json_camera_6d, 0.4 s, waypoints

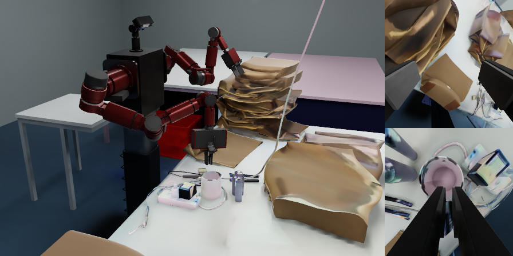R 72 150 1649, -2 99 16, -96 3 -27, 7. L 278 -326 2197, 51 85 10, 19 1 -98, 78. Camera 866, 0 -94 -34
{"right": {"position": [0.072, 0.150, 1.649], "rotation": [0.272, 0.163, -0.948, -0.962, 0.028, -0.271], "gripper": 0.007}, "left": {"position": [0.278, -0.326, 2.197], "rotation": [0.840, -0.521, 0.155, 0.185, 0.006, -0.983], "gripper": 0.078}}

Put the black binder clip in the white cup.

{"right": {"position": [0.094, 0.187, 1.635], "rotation": [0.627, 0.152, -0.764, -0.775, 0.215, -0.594], "gripper": 0.005}, "left": {"position": [0.278, -0.326, 2.197], "rotation": [0.840, -0.521, 0.155, 0.185, 0.006, -0.983], "gripper": 0.078}}
